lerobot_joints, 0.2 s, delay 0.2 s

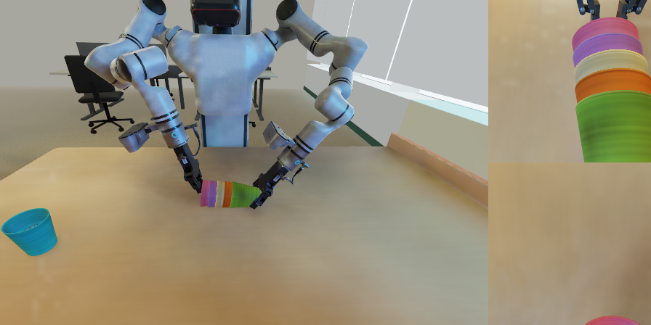R joints 52 105 -106 -70 -121 -87 309, 355 -63 74, 0 30 -95, -100 0 -1, 23. L joints -46 -89 137 53 67 55 -95, 354 92 30, 0 -58 -81, -100 0 0, 60. Camera 857 25 424, -87 6 -48, 6 100 2
{"right_j1.pos": 52.1, "right_j2.pos": 104.6, "right_j3.pos": -106.2, "right_j4.pos": -70.3, "right_j5.pos": -120.9, "right_j6.pos": -87.4, "right_j7.pos": 308.9, "right_grip.pos": 36, "left_j1.pos": -46.1, "left_j2.pos": -88.5, "left_j3.pos": 137.4, "left_j4.pos": 53.4, "left_j5.pos": 66.9, "left_j6.pos": 55.1, "left_j7.pos": -95.2, "left_grip.pos": 93}

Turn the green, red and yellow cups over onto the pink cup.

{"right_j1.pos": 46.1, "right_j2.pos": 103.4, "right_j3.pos": -103.5, "right_j4.pos": -70.2, "right_j5.pos": -117.5, "right_j6.pos": -84.2, "right_j7.pos": 302.2, "right_grip.pos": 37, "left_j1.pos": -51.9, "left_j2.pos": -84.2, "left_j3.pos": 142.9, "left_j4.pos": 63.5, "left_j5.pos": 73.4, "left_j6.pos": 52.2, "left_j7.pos": -111.6, "left_grip.pos": 31}
